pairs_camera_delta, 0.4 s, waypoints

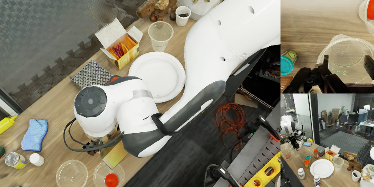R -102 150 892, 1 40 92, -71 65 -28, 58. Camera 989, 0 -41 -91

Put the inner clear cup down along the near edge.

position x=-4 y=+9 z=+17 rotation rx=-0.5 ry=-0.2 rz=+0.3 grip=+1
